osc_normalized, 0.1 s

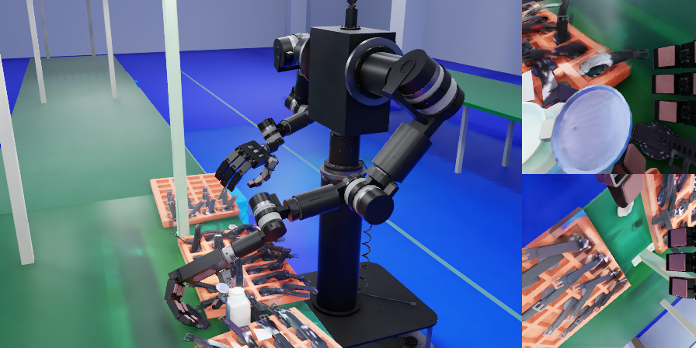R 325 -243 163, 14 75 -64, 99 -8 12, 80, tips -30 89 162, -5 172 196, -9 197 172, -7 217 144. L 645 410 48, 5 -34 -94, -84 -52 15, 60, tips -24 -98 158, -18 -157 169, -27 -182 147, -27 -199 119. Camera 940 1680 945, -32 -88 -34, -94 34 0

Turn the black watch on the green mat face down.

[0.000, 0.000, 0.000, 0.000, 0.000, 0.000, -0.37, 0.000, 0.000, 0.000, 0.000, 0.000, 0.000, 0.000, 0.000, 0.000, 0.000, 0.000, 0.000, 0.020, -0.009, 0.005, 0.023, 0.015, -0.065, 0.12, 0.000, 0.000, 0.000, 0.000, -0.012, 0.010, 0.003, -0.009, 0.007, 0.003, -0.009, 0.006]
